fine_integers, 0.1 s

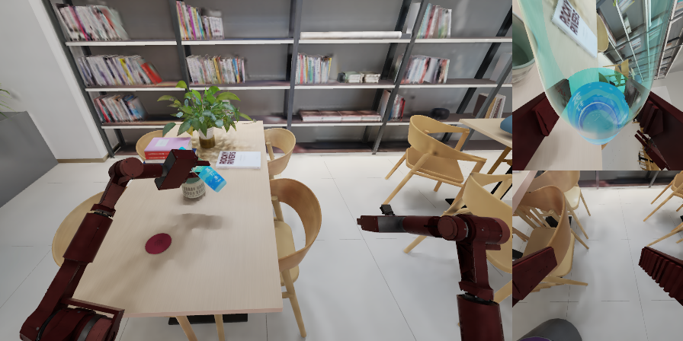R 613 -396 105, 71 1 -71, 0 -100 -1, 92. L 815 211 185, 67 -61 -42, -2 -58 82, 57. Base. Camera 96 1 672, 82 0 -57, 0 -100 0
61286,-39580,10453,-28902,28,-11961,9200,81466,21144,18494,20647,3878,8024,5718,0,0,0

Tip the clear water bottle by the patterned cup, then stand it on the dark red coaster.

61297,-39566,10437,-28913,22,-11952,9200,79461,22372,18538,21362,1830,9292,1672,-26,20,5
